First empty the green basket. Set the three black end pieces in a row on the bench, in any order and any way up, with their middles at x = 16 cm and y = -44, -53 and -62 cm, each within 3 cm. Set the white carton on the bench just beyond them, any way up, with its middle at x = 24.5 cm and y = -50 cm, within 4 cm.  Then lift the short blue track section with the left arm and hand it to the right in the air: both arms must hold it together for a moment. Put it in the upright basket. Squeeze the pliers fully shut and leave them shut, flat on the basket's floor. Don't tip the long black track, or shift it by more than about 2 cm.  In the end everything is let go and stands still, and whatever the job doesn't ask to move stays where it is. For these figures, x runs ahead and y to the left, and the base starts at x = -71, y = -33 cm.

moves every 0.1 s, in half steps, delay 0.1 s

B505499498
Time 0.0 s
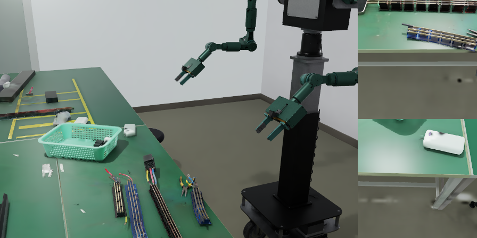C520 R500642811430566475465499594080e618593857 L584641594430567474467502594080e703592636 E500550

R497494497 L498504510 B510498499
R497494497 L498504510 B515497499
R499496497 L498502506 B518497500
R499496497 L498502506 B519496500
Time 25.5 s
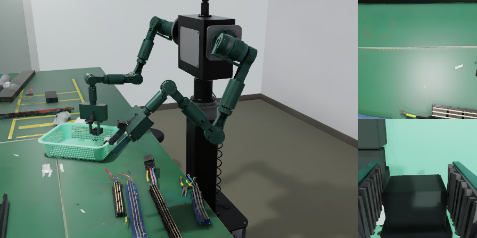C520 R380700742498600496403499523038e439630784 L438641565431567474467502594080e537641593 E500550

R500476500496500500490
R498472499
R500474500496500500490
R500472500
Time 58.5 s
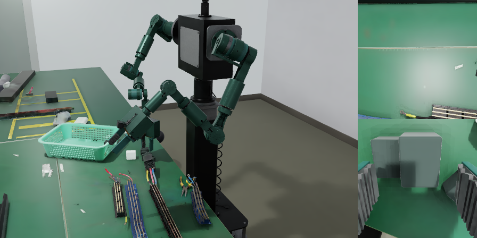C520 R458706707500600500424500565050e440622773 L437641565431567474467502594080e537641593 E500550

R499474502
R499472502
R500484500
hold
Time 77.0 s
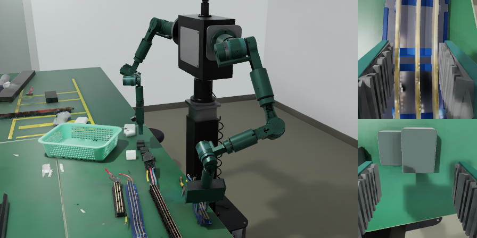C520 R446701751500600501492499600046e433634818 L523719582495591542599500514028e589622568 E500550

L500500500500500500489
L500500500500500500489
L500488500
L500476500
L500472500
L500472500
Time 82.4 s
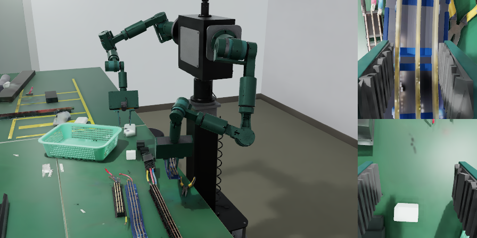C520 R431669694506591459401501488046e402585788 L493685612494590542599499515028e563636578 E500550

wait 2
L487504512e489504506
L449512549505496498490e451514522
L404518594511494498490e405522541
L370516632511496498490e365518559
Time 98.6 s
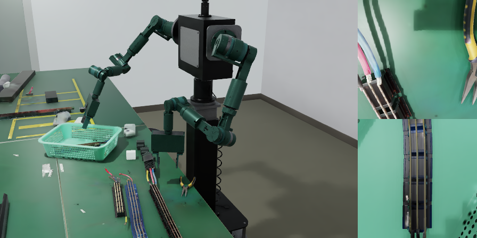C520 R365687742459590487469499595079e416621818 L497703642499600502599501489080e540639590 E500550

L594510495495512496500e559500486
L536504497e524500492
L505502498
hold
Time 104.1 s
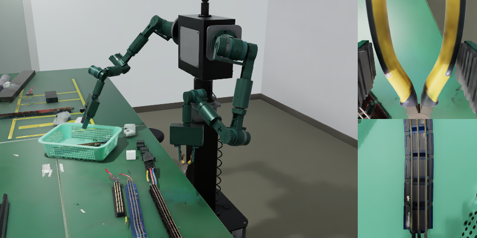C520 R365687741459590487469499595079e416621818 L509693642500600499599500485053e550642593 E500550

hold
B501495496
B502490492
B503485489
B503482487
B504481487
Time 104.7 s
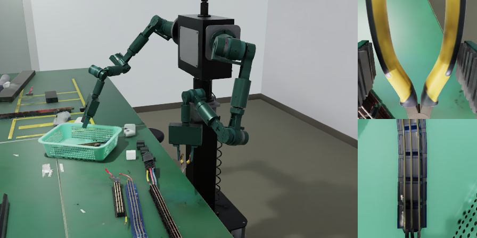C520 R364687746459590488471499596079e416621822 L507693645500600499599500483053e547642595 E500550

B504481486
B504481486
B504481486
B504481486
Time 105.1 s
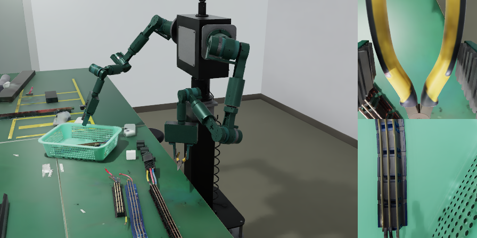C520 R363687755458590489473499596079e416621829 L502693650500600499598500481053e541642599 E500550

B504481486
B504481486
B504481486
B504482486
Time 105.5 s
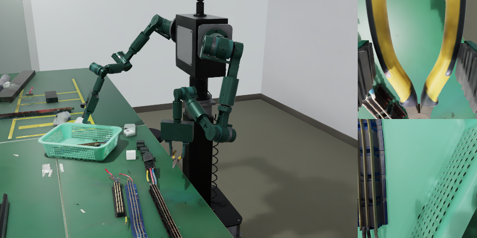C520 R361687764458590490476499597079e417621837 L497693655500600499598500478053e535642603 E500550

B504482487
B504482486
B504481486
B504481486
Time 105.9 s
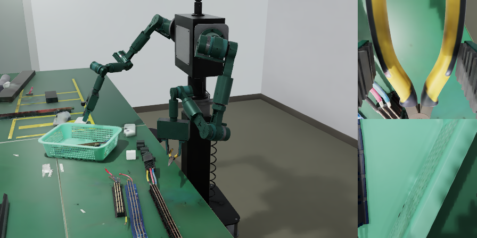C520 R360687772458590491478499598079e417621843 L493693659500600499597500476053e530642607 E500550

B504481486
B504481486
B504481486
B504481486
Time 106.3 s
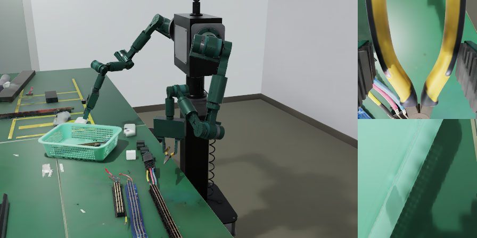C520 R358687782458590493481499598079e418621852 L488693665500600499596500473053e523642612 E500550

B504481486
B505482486
B505482486
B505482486
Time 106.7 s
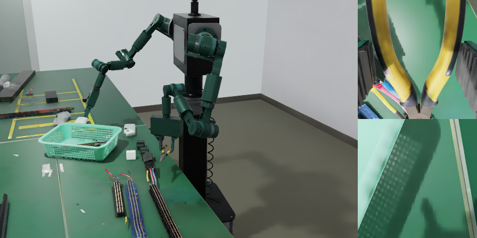C520 R358687791457590494484499599079e419621859 L484693671500600499595500470053e518642616 E500550

B504482486
B504481487
B504481487
B504481486
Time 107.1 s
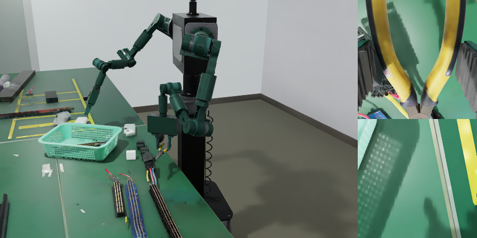C520 R357687799457590495487499599079e420621865 L481693676500600499595500468053e513642620 E500550

B504481486
B504481486
B504482486
B504482486
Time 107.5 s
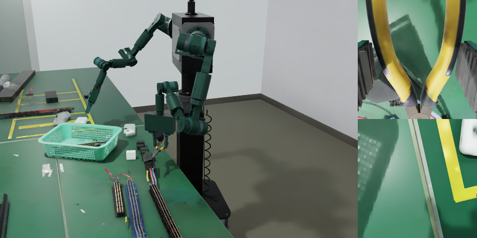C520 R356687809457590496490499599079e422621873 L476693682500600499594500465053e506642626 E500550

B503482486
B503481486
B503481486
B503481486
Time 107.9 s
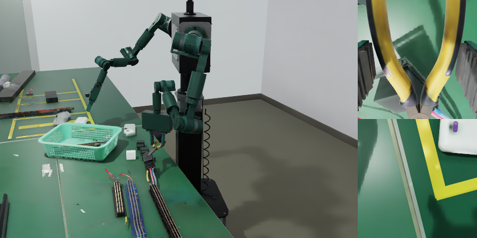C520 R356687817457590497492499600079e423621880 L473693687500600499593500462053e502642630 E500550

B503481486
B503481486
B502481487
B502481487
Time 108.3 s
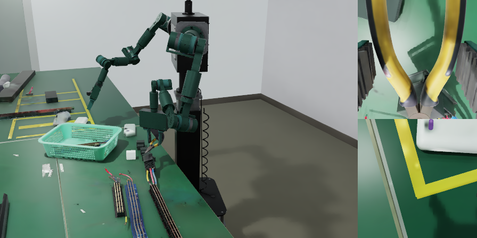C520 R356687827457590499495499600079e425621888 L468693694500600499591500460053e495642636 E500550

B502481486
B502481486
B502481486
B502481486
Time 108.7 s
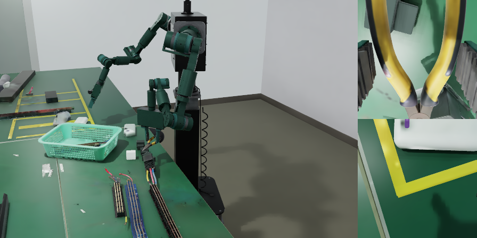C520 R356687836457590500498499600079e427621895 L465693699500600499590500457053e491642641 E500550

B502481486
B502481486
B502481486
B503481486
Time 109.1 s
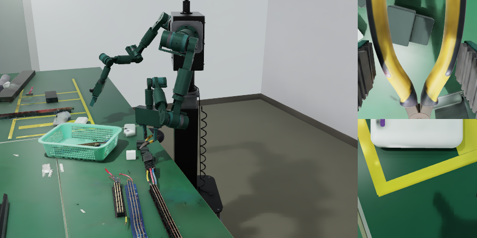C520 R357687846457590501501499600079e429621902 L462693706500600499589500455053e486642646 E500550

B503481486
B503481486
B502481486
B502481486
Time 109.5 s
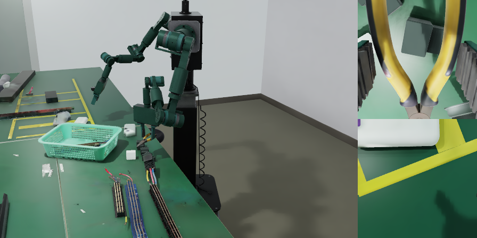C520 R358687855457590502504499600079e431621909 L459693712500600499588500452053e481642652 E500550

B501486490
B501490494
B500495497
hold
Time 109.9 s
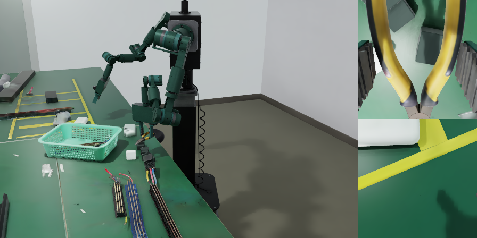C520 R358687860457590503505499600079e433621913 L457693716500600499587500450053e478642655 E500550

hold
hold
L488502502500506500490e488498500
L456506506498518500490e456492504
L416506510498530500490e418482508
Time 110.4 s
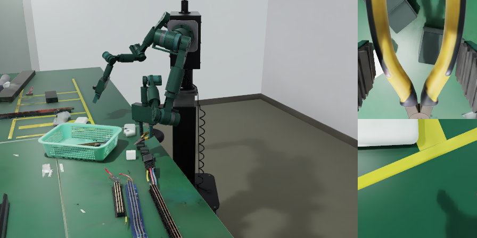C520 R358687860457590503505499600079e433621914 L453694716500600498583499445053e472640656 E500550

L380500514498536500490e390468510
L362488514498538500490e378456514
L352472514500536502490e378444514
L366462512502528500490e396440510
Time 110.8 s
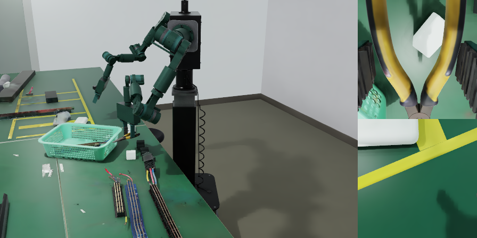C520 R358687860457590503505499600079e433621914 L429692719500600497567498426053e454634658 E500550

L392460510504520500490e418446508
L430468508504512502490e450464504
L474486504e480486502
L496498502
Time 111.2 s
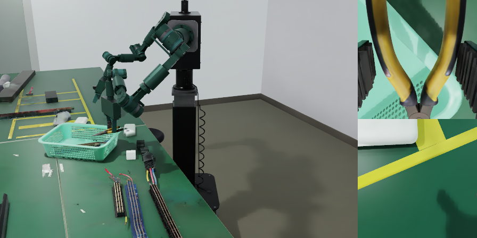C520 R359687861457590503506499600079e433621914 L409685720499600499556500417053e438625659 E500550

hold
hold
hold
L494502502e498500504
L474506508502502502490e498502514
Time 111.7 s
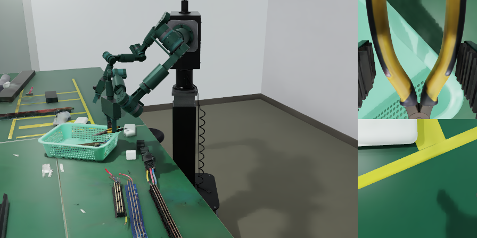C520 R359687861457590503506499600079e433621914 L409686720499600499556500417053e438625660 E500550

L450512514502506502490e496504526
L430516520502510504490e494504538
L418522520504512504490e494506546
L420530514502512504490e496506550
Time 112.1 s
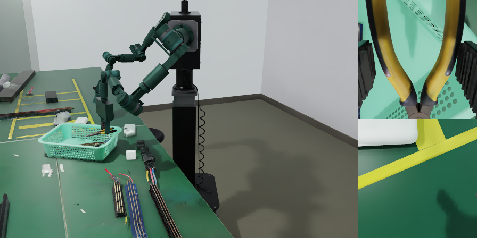C520 R359687861457590503506499600079e433621914 L396690724497600501549503413053e437626667 E500550

L426534510500514502490e496504554
L436540506500518500490e496504556
L452544498498518498490e500502552
L470546498496516496490e500500548
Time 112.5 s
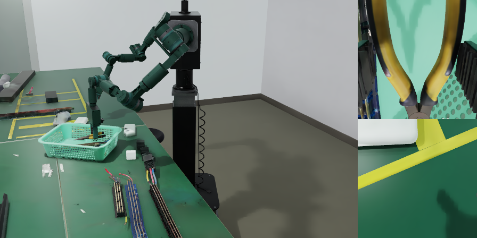C520 R359687861457590503506499600079e433621914 L382698724497600501538502407053e436627677 E500550

L482542496496516496490e500500540
L490532498498514496490e502500532
L496518498498506498490e500500518
L500506500e500500506
